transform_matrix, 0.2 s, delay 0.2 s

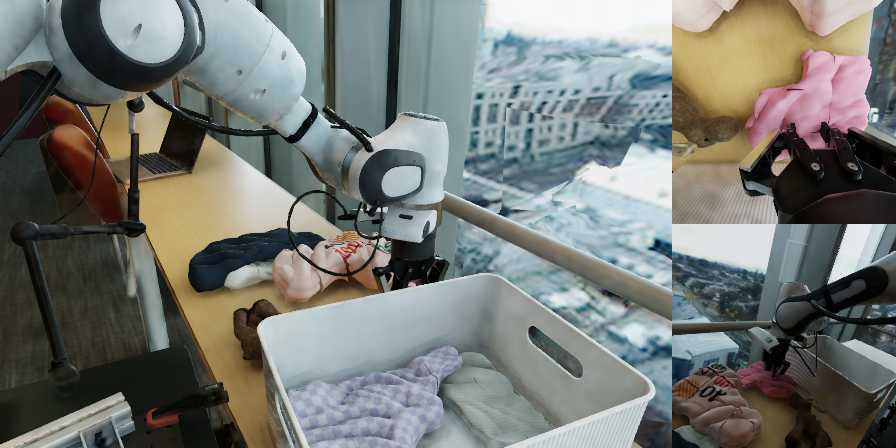R 704 228 42, 0 0 -100, 100 -1 0, 42. Camera 295 -420 527, 35 85 -39, 92 -38 0
matrix: 0.007 1.000 0.000 0.704 1.000 -0.007 0.002 0.228 0.002 0.000 -1.000 0.042; gripper: 0.042

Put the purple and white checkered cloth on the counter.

matrix: -0.255 0.967 0.004 0.688 0.967 0.255 -0.003 0.209 -0.004 0.003 -1.000 0.143; gripper: 0.086
